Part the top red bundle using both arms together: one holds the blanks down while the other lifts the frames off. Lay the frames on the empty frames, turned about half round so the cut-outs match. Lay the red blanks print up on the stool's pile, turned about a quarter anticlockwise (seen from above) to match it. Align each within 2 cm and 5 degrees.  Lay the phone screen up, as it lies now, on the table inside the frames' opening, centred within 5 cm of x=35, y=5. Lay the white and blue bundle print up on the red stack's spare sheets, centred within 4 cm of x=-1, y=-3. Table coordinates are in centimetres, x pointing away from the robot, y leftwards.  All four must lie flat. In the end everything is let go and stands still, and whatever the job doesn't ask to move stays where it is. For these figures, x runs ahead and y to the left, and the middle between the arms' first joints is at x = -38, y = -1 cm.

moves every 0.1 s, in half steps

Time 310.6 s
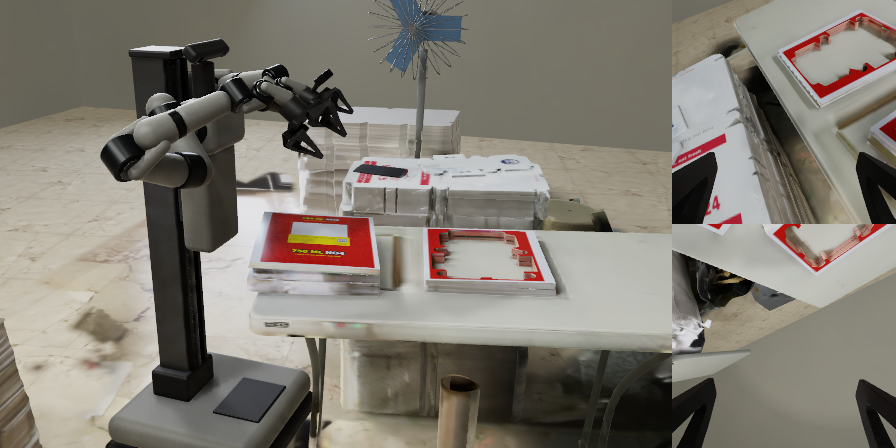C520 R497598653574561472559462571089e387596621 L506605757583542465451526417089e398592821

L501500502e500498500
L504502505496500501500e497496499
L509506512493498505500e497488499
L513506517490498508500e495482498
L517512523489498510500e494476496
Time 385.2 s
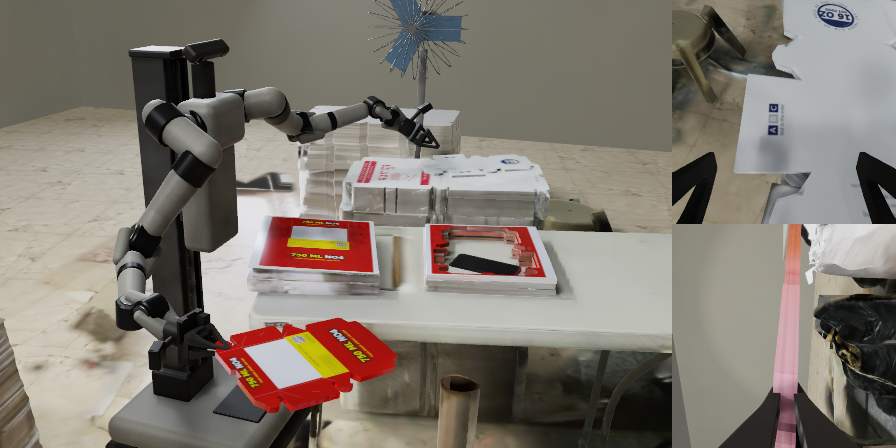C520 R446675552584504446496600501006e381658655 L586647854585553506511493401089e469621811

R490536495497538493495
R487540494495536493495
R495526498495524493495e542522538
R496528500496522495495e542516531
R495528491495526493495
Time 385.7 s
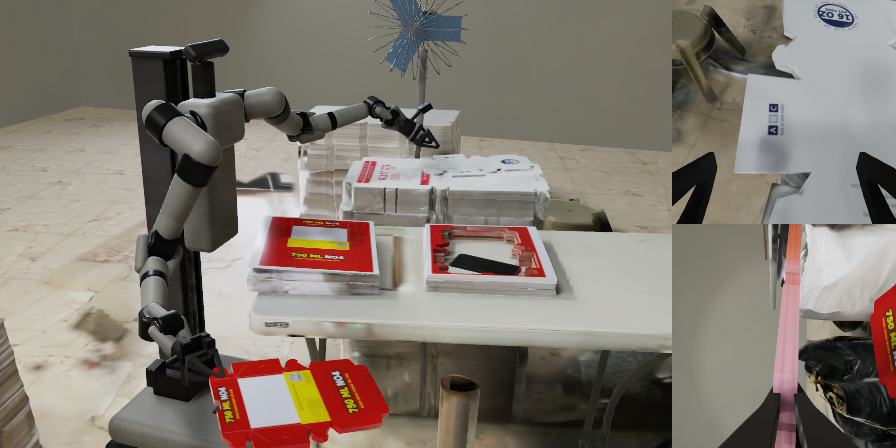C520 R442690552567505426496600503006e390665667 L586647854585553506511493401089e469621811

R496526489493526494495
R496534495497524497495
R496534495497524499495
R497530493498522501495
R504506492497514499495
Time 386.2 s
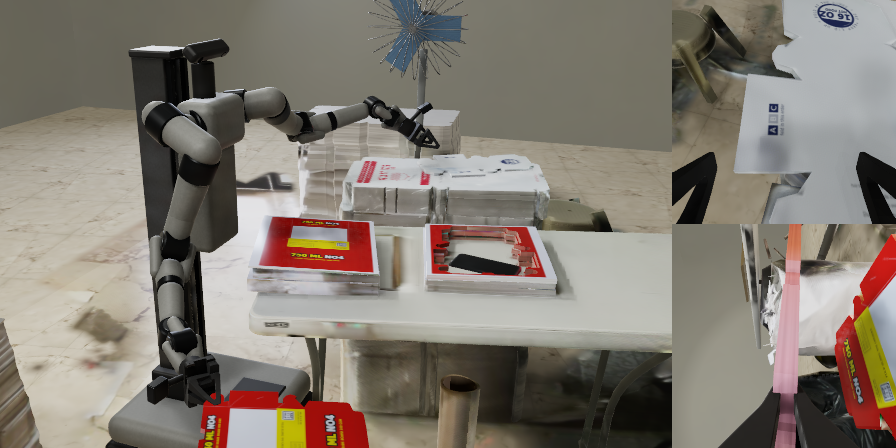C520 R438706553550510414493599508006e396667672 L586647854585553506511493401089e469621811

R505494490496510495495
R508494486494510496495
R506500487497510497495
R506500493497508499495
R507490491495508498495
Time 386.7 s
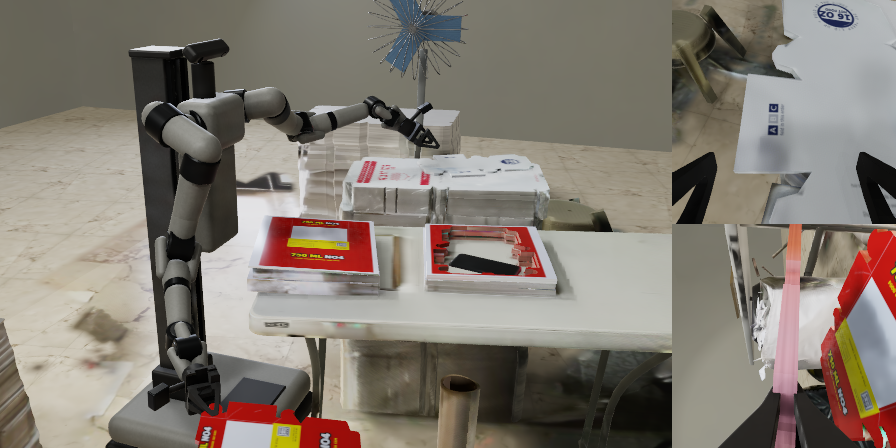C520 R437712553542513410493599511006e399667672 L586647854585553506511493401089e469621811

R508486488495506498495
R508484488495504498495
R508486488495504498495
R507488489495506498495
R509484490494504496495
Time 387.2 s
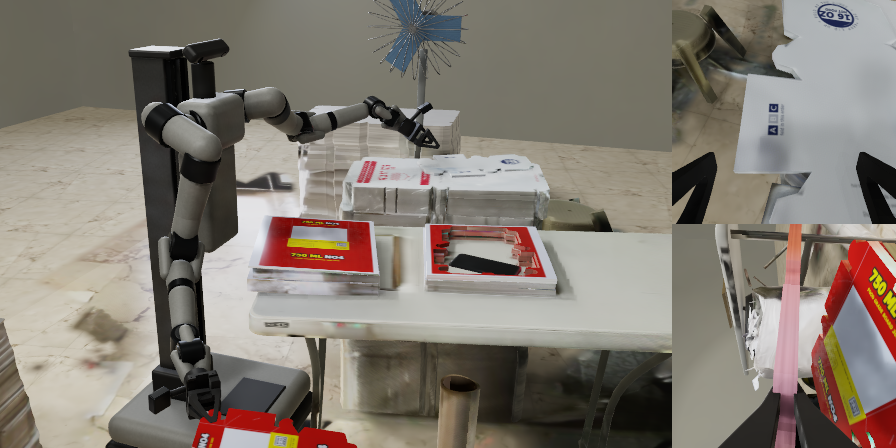C520 R436715553538516409492599514006e401667672 L586647854585553506511493401089e469621811

R511476490492502496495
R512470487492500496495
R512468487492500496495
R512468487492500496495
R512468487492500496495
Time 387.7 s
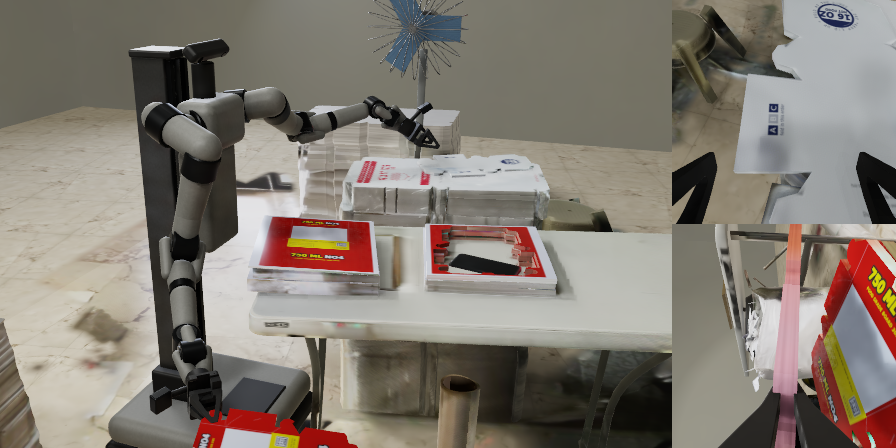C520 R437715553538515409493599513006e402667672 L586647854585553506511493401089e469621811

R508474488492500496495
R504486494
R499496498
hold
hold
R498526501
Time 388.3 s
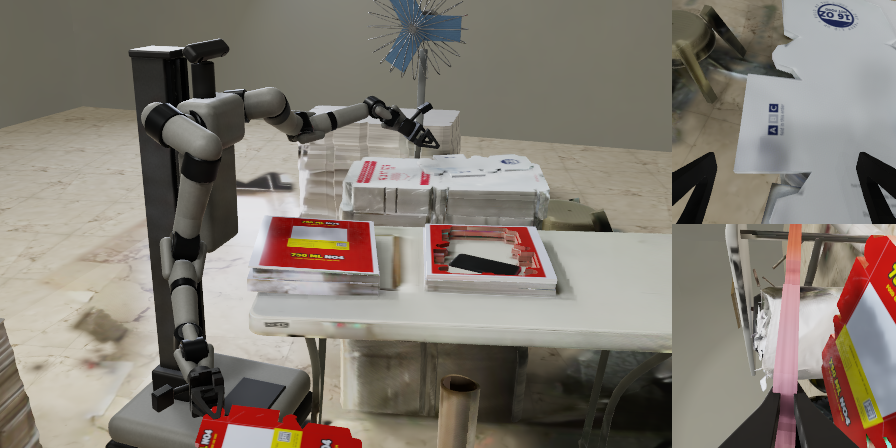C520 R438712551538512408495599510006e403667671 L586647854585553506511493401089e469621811

R498554501
R497574503500500500495
R501572504
R503540497
R503514490
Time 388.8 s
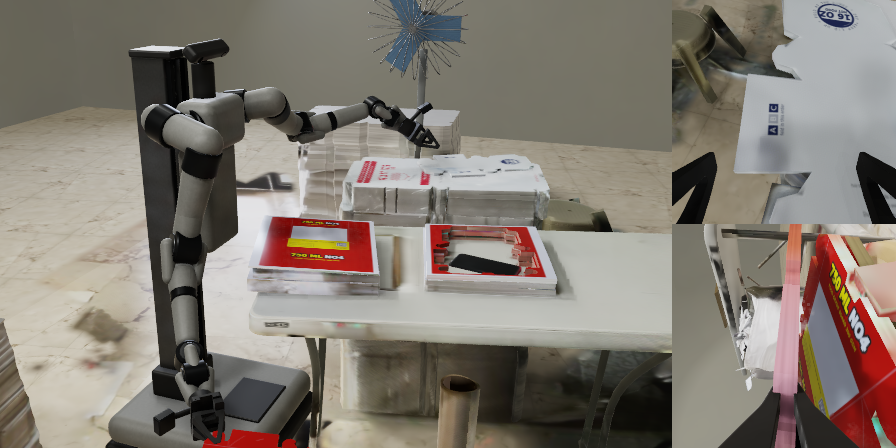C520 R437728553538512408494599511006e405665664 L586647854585553506511493401089e469621811

R505506490
R500514494
R498514501505500502517
R498506501510500505517
R498510501515500507520
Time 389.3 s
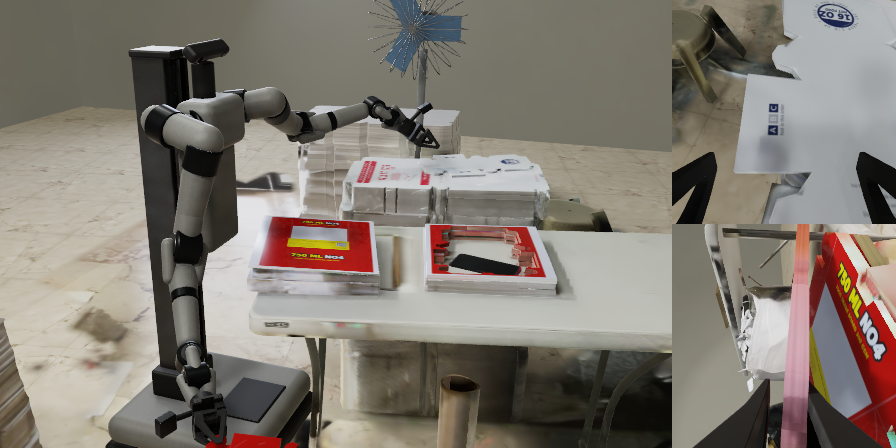C520 R439727550538513408494599512022e406663661 L586647854585553506511493401089e469621811

R493528511521500509508
R493536515522500509510
R492534512522502507507
R492536512522500509509
R493532509521500509506
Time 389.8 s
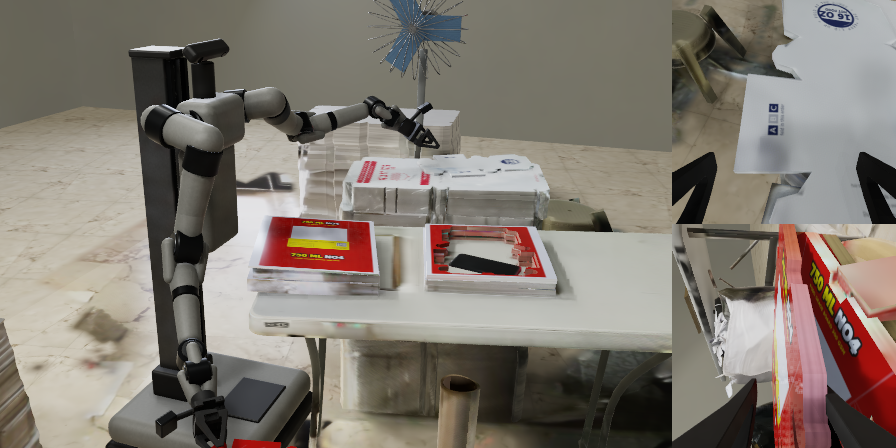C520 R439731551537528411489596525038e406663661 L586647854585553506511493401089e469621811

R493534509520500508500
R491536510520500508500
R487530522515500507500
R485522533508500504500
R478524544505500502500
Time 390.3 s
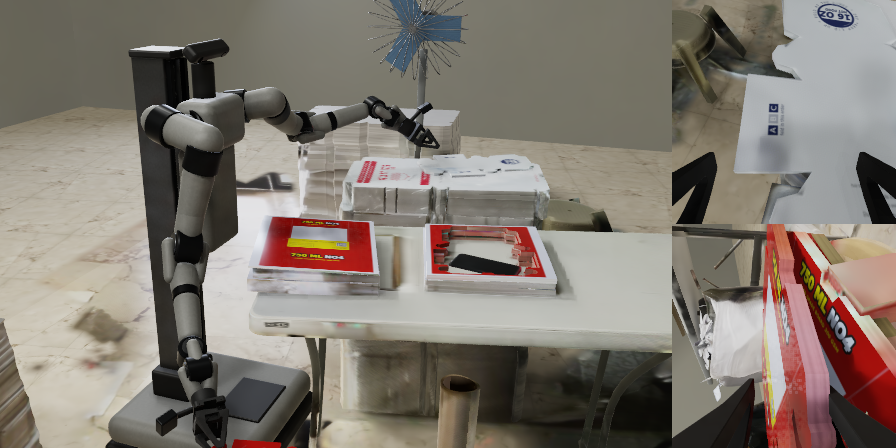C520 R439731550536534413486594531040e406663661 L586647854585553506511493401089e469621811

R473536555510500503500
R468538557510500505500
R471532554508500505500
R473526553508500504500
R473522548510502503500
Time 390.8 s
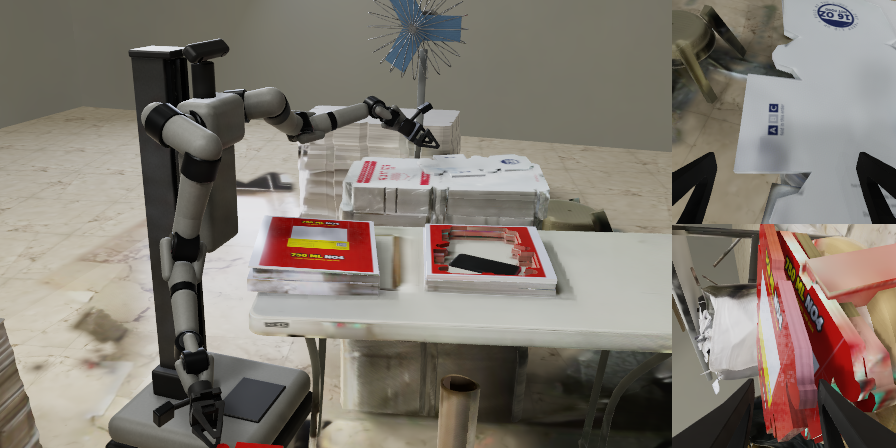C520 R435731560536534413486594531040e402667672 L586647854585553506511493401089e469621811

R476524543510500503500
R480512537510500503500
R479498536510500505500
R483506528508500505500
R486526525508500505500
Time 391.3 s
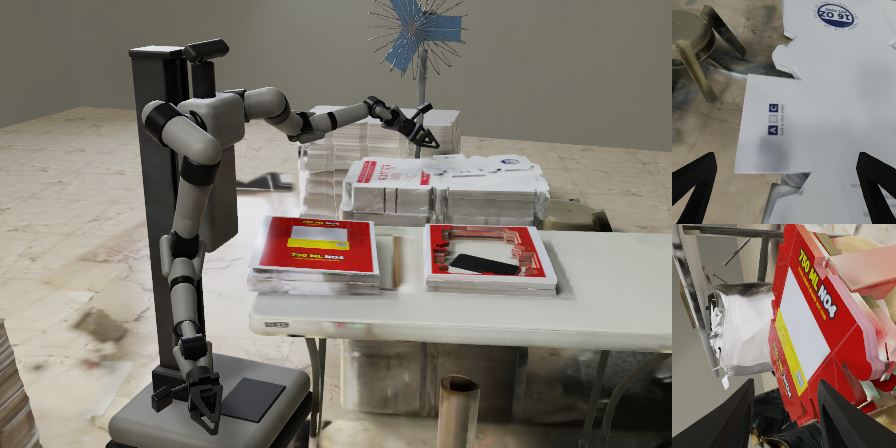C520 R435724562536533413486595530040e401668679 L586647854585553506511493401089e469621811

R484540525510500505500
R483538523510500505500
R485538523510500505500
R487536522510500503500
R489528517508500504500
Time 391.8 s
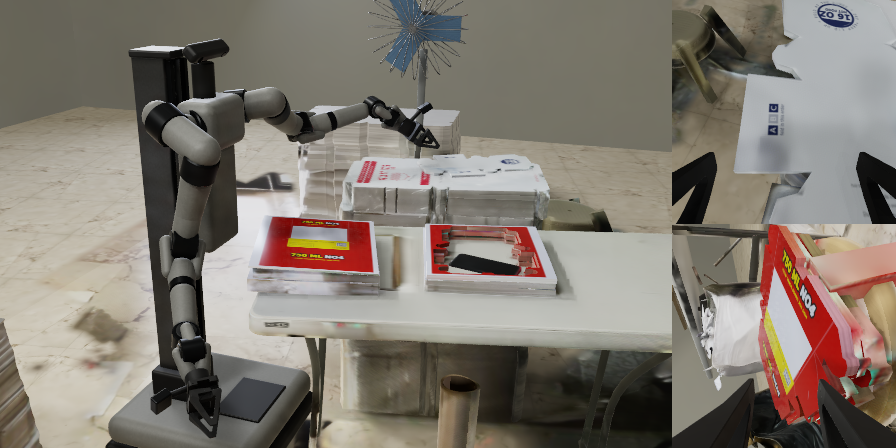C520 R433728564536536414485593533040e400669679 L586647854585553506511493401089e469621811

R495514508
R499504503
hold
hold
L510518503
L517536506
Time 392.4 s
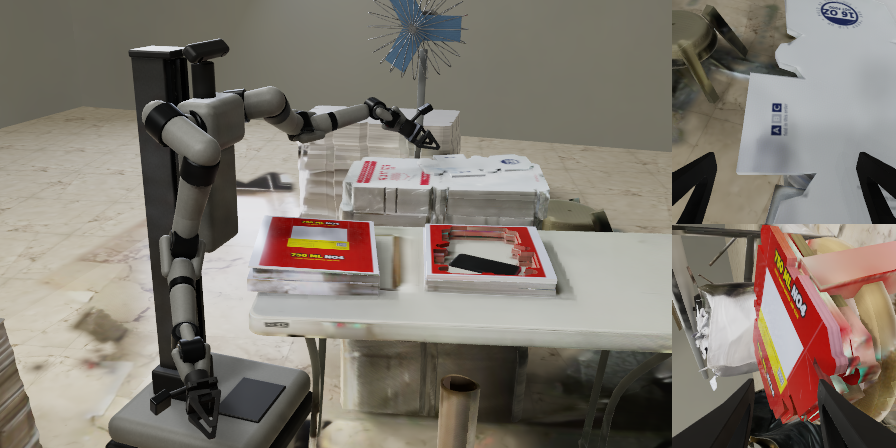C520 R433729565536537414484593534040e400669679 L586649856584553507512495401089e470621810

L522544507
L525536497
L521516492496504495500
L513510489496504495500
L508516488
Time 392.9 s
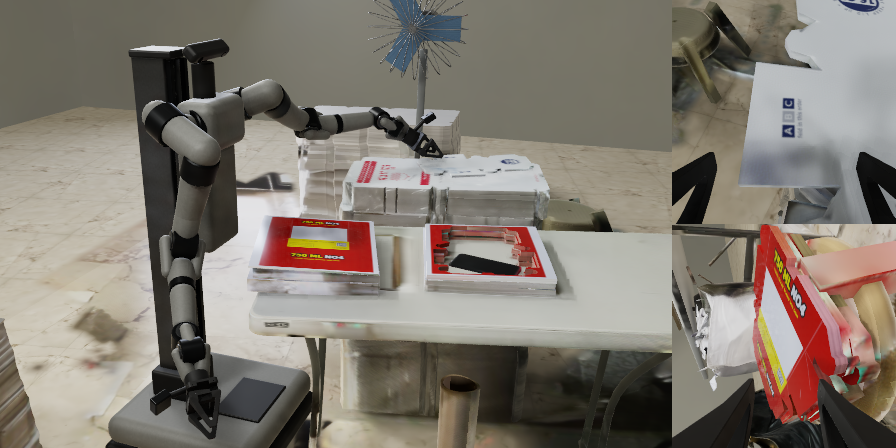C520 R433729565536537414484593534040e400669679 L590656857585552508513495401089e476617807

L502528489
L502526489
L502524489
L501524487
L501524480
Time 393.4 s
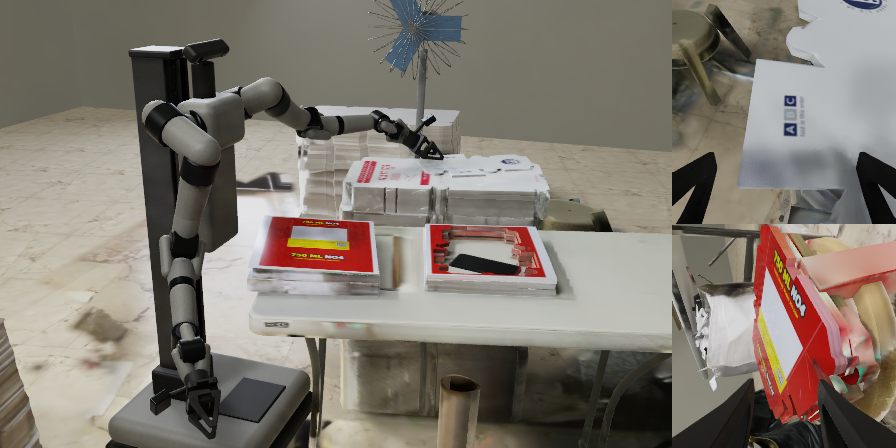C520 R433729565536537414484593534040e400669679 L590658858586550508513495401089e477617805

L499526475
L500528470
L495530481
L494530489498498505500
L493530494498498505500
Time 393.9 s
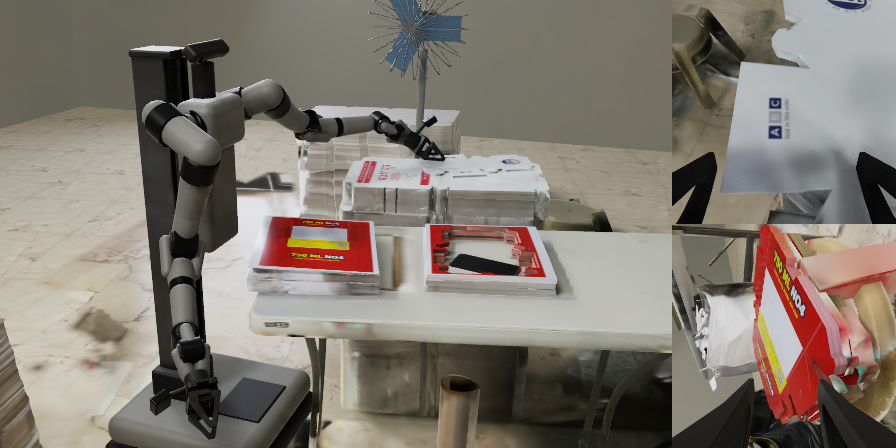C520 R433729565536537414484593534040e400669679 L591658854587550506510495401089e475619806

L493530494498498505500
L493528494498498505500
L493528494498498505500
L493528494498498505500
L493528494498498505500
L493528494498498505500
L493528494498498505500
L493528494498498505500
L493528494498498505500
L493528494498498505500
L493528494498498505500
L492524479498504505500
L492518462498510505500
L490518457498512505500
L500500500500500500500
L500500500500500500500
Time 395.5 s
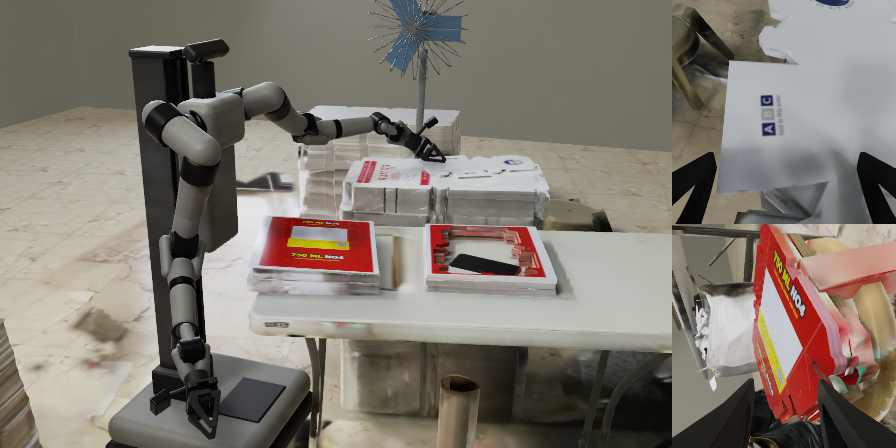C520 R433729565536537414484593534040e400669679 L592658851587550502507493400090e474621807

L496498506
L497500493
L498500505
L498500507
L498498507
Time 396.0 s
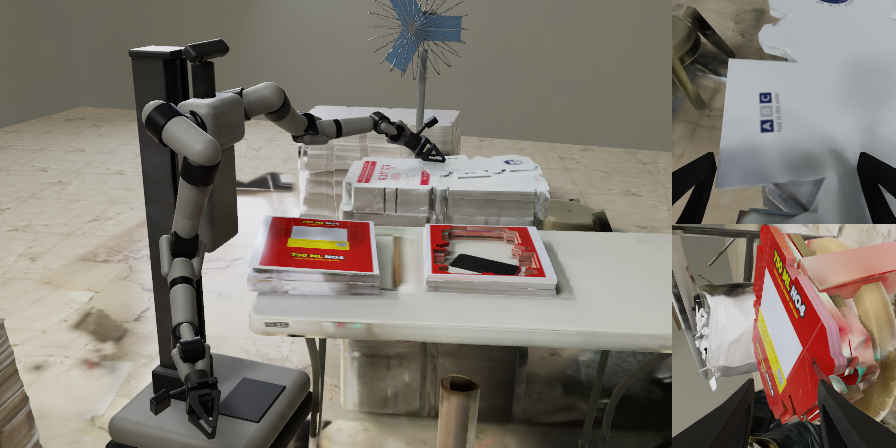C520 R433729565536537414484593534040e400669679 L592658850587550502506494400090e474621807

L498498507
L500498504
L500498504
L498484505
L496468506
L494450507
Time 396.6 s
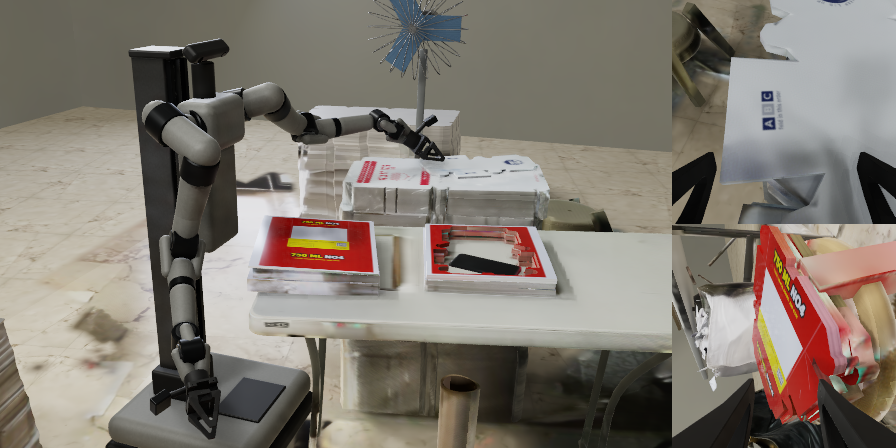C520 R433729565536537414484593534040e400669679 L591656850586551501506493400090e473621808

L496440508
L498438505
L497444503
L494468502501492502500
L493490503501484504500
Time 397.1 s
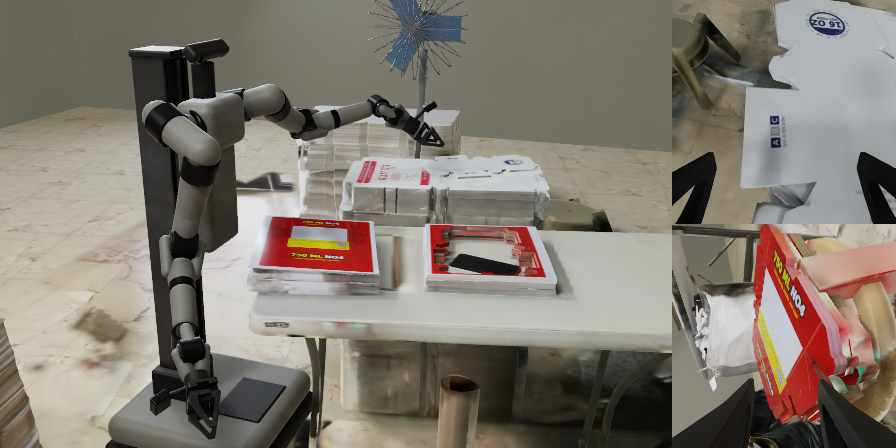C520 R433729565536537414484593534040e400669679 L589644852585552506510494401090e472619810

L491508499500480504500
L492514496498482505500
L496508495499490503500
L501494497
L504486499
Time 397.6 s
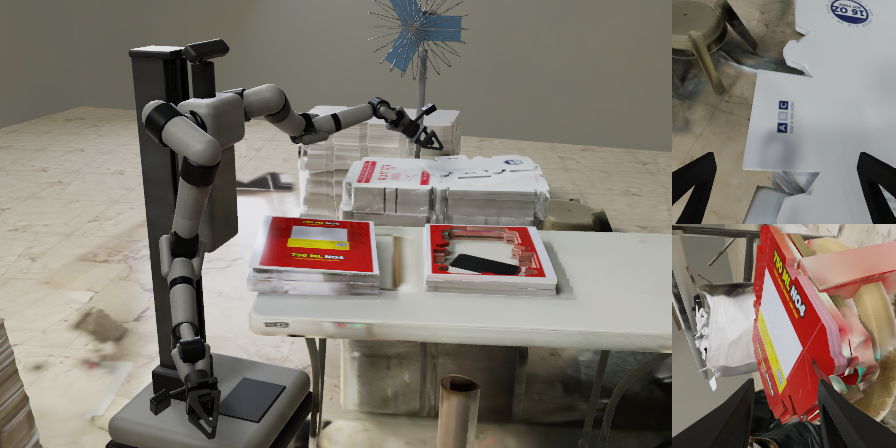C520 R433729565536537414484593534040e400669679 L588648851583555513520494402090e472622808

L503490501
L503490501
L503490501
L502492499
L502492499
L502496499
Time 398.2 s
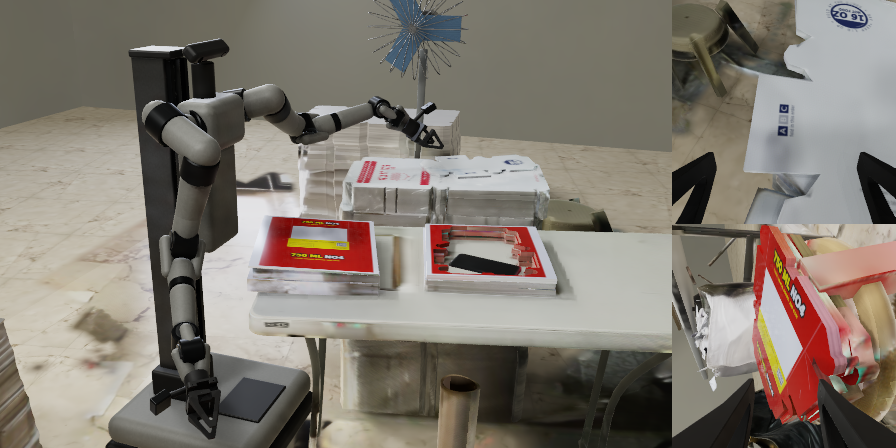C520 R433729565536537414484593534040e400669679 L588646852583554514520494402090e472622808

hold
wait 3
L509520501
L518536502499500503500
L523548498
L526536495498504501500
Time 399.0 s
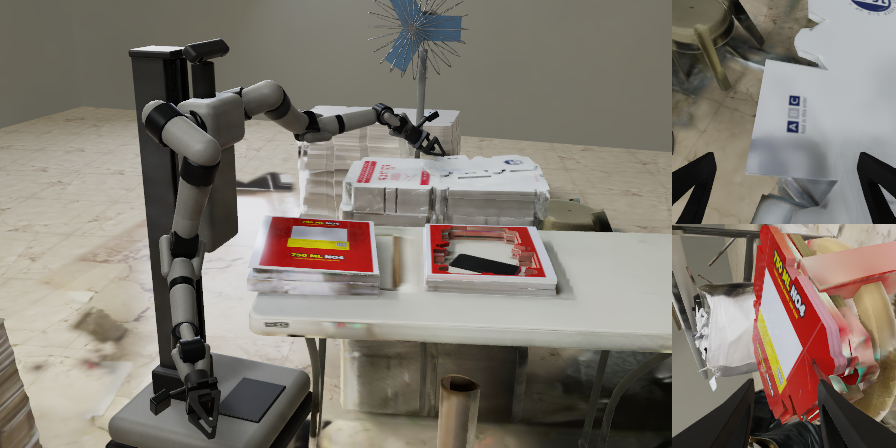C520 R433729565536537414484593534040e400669679 L590654854581556517523495403090e475619806

L524516489497508499500
L516510486497508497500
L510512488497508497500
L505524485496508500500
L503520486496506501500
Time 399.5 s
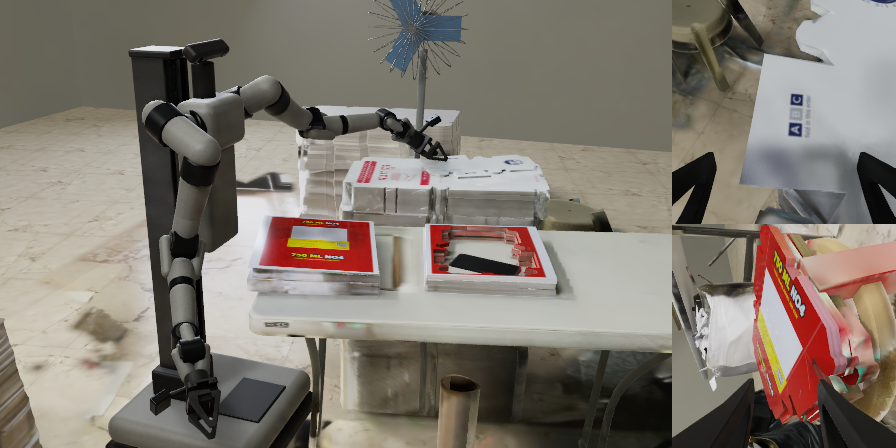C520 R433729565536537414484593534040e400669679 L592658854582555516523495403090e479617803

L505514485498506501500
L503518486498508501500
L503518480498508501500
L503518473496508501500
L501518470496506501500
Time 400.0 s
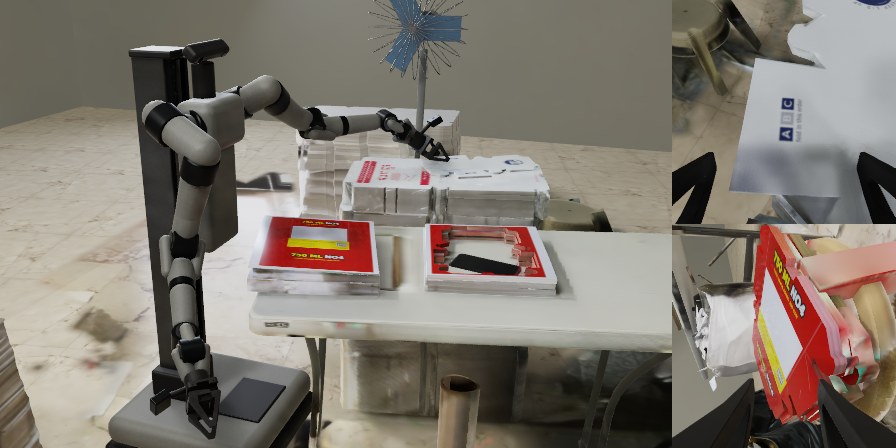C520 R433729565536537414484593534040e400669679 L593658852583554515521495402090e479617803

L499520479
L496520489
L494518496
L494518496
L494518496
L495518498
L494518496
L495516498
L495516498
L495516498
L495514498
L495516498
L495516498
L495514498
L495514498
L495514498
L495514498
L495514498
L493514481499508503500
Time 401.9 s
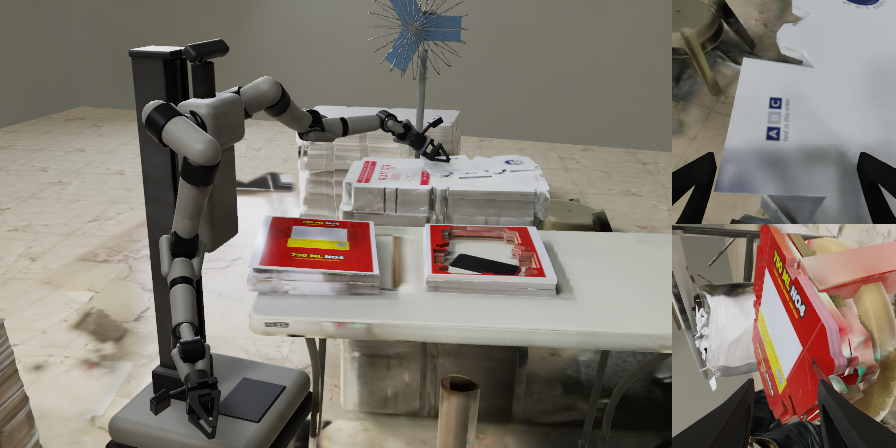C520 R433729565536537414484593534040e400669679 L594658850583554513519494402090e478619803

L492514467499514503500
L493514458499516503500
L493516458500514504500
L493516453499514503500
L493516452497514503500
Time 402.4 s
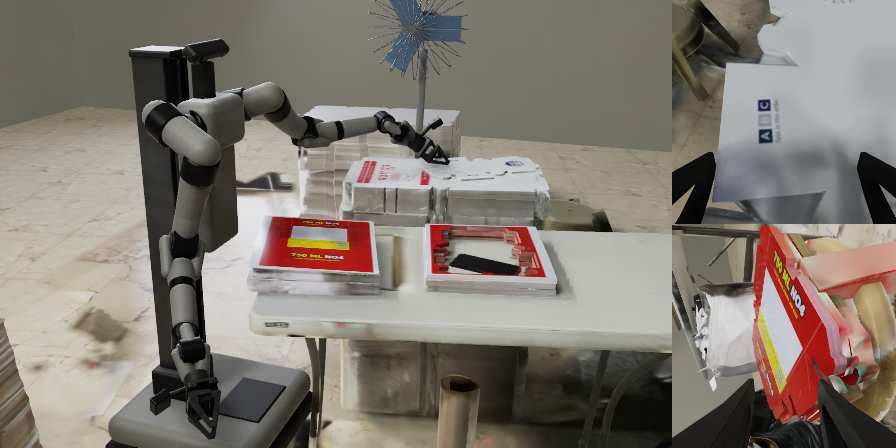C520 R433729565536537414484593534040e400669679 L593658842584554506510495401090e473624806

L491516452497512503500
L491516452498512505500
L493516452499512503500
L500500500500500500500
L500500500500500500500
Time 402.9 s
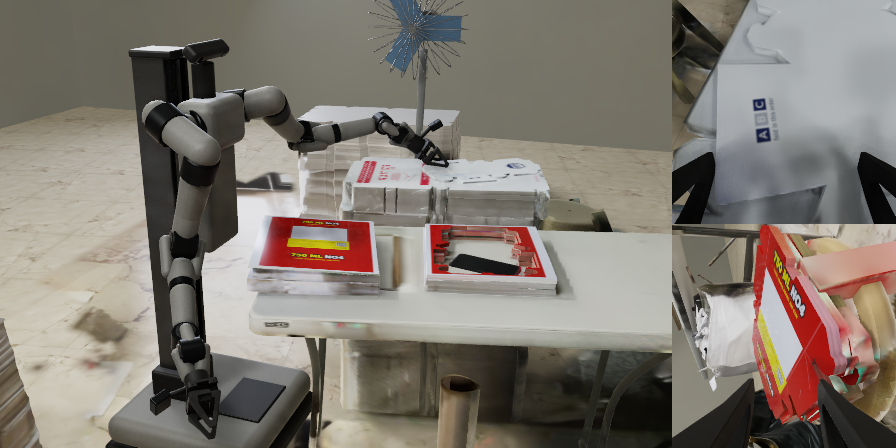C520 R433729565536537414484593534040e400669679 L592658835584554501504494400091e471627806

L503500526
L503498525
L500498511
L498498507
L498498507
L498498507
L498498507
L500502489503508501500
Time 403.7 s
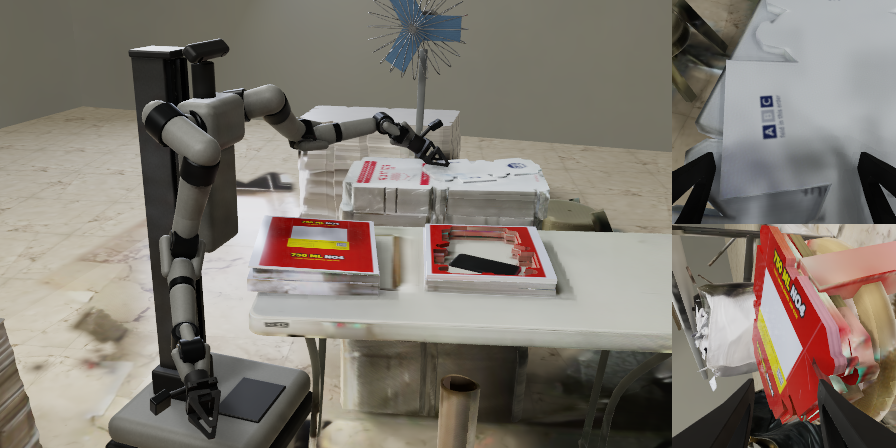C520 R433729565536537414484593534040e400669679 L592658837584554502506494400091e471626806

L500508470503512503500
L500508455501514504500
L501510440497514503500
L502512435497512503500
L502512435496510501500
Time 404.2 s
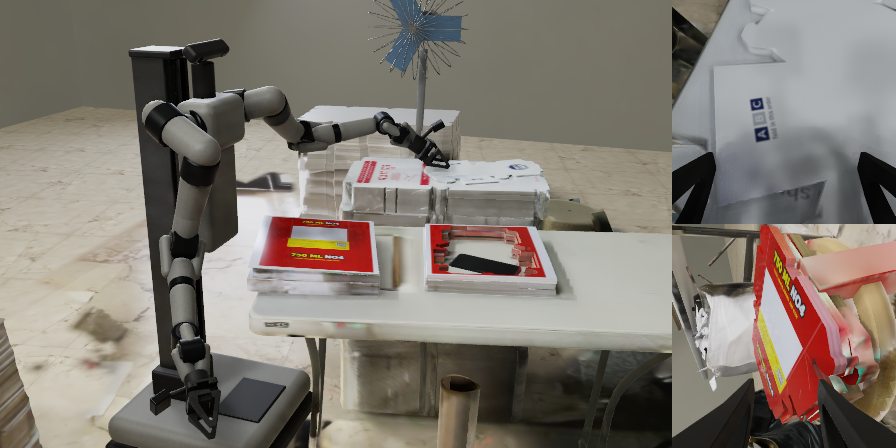C520 R433729565536537414484593534040e400669679 L593657829584555498500497400091e470628806

L500512436496508501500
L499512439496506501500
L499512441497506503500
L499512441497506503500
L499510439498506501500
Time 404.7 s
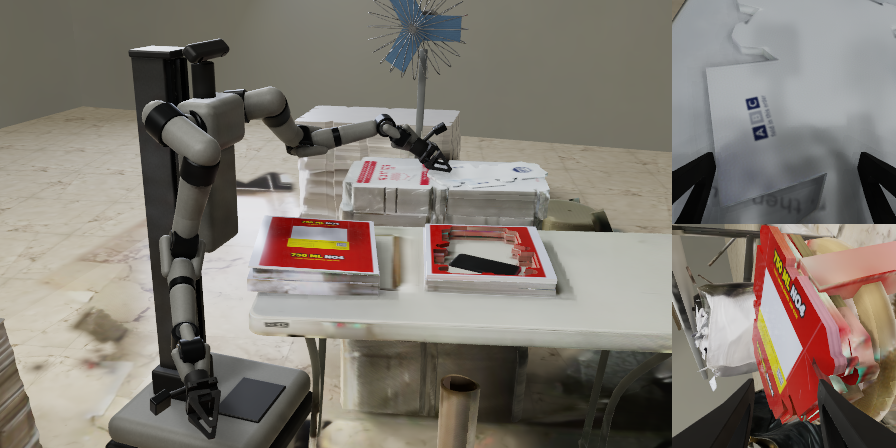C520 R433729565536537414484593534040e400669679 L593658820584555496497496400091e470631805

L499512434496508501500
L498512437497506503500e497506497
L499510439497506503500
L499512439499508503500
L498510449499506503500
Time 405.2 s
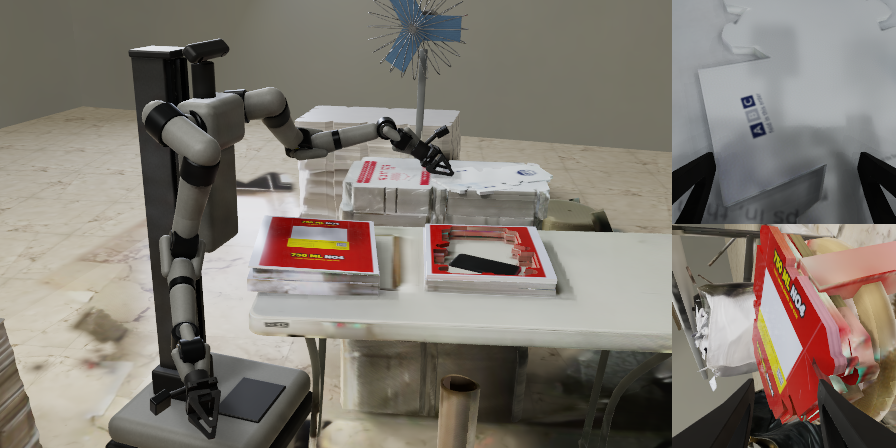C520 R433729565536537414484593534040e400669679 L593658808584554493494496400091e469633803

L498510454499506503500
L497510463497506503500
L496510467496506501500
L496510467497504503500
L497512463497504503500
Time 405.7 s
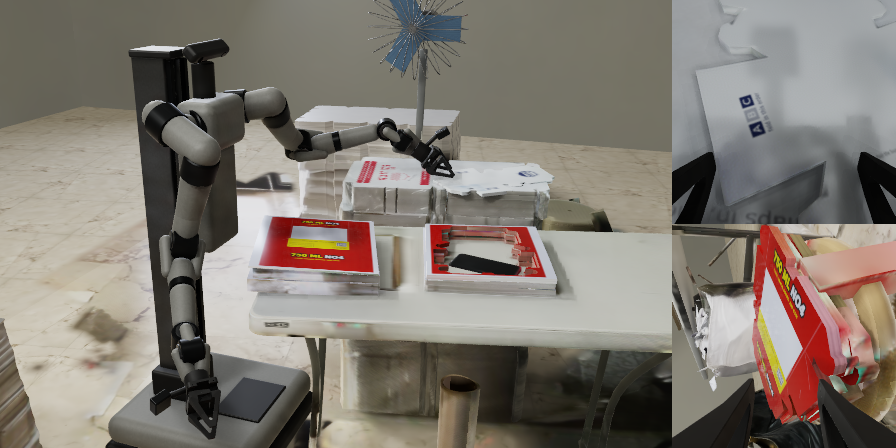C520 R433729565536537414484593534040e400669679 L593657804584554492493497400091e469634803

L497510463497506503500
L497510463497506503500
L497510463497506503500
L497510469496506501500
L497510475
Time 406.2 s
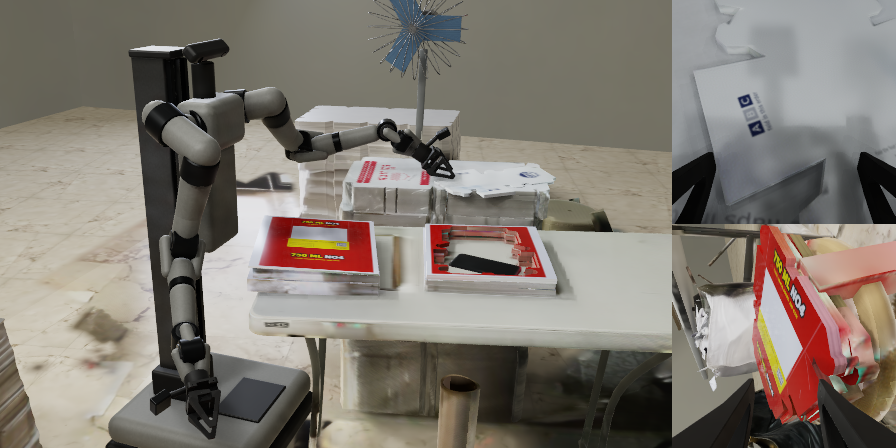C520 R433729565536537414484593534040e400669679 L593658801584554491492496400090e469635802

L498510477
L499510479
L498510477
L498510477
L498510477
L498510477
L499510479
L498510477
L498510477
L498510477
L498510477
L497494482
L494478485
L493460486
L498440494
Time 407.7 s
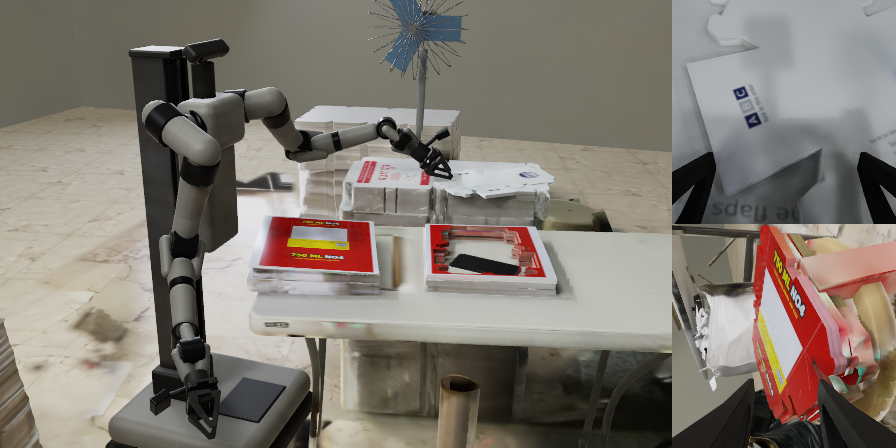C520 R433729565536537414484593534040e400669679 L591657798581558488490494401090e469634802

L503424497
L506412504502498493500
L508422482519500489490
L509438456535504485490
L505458438540508487486
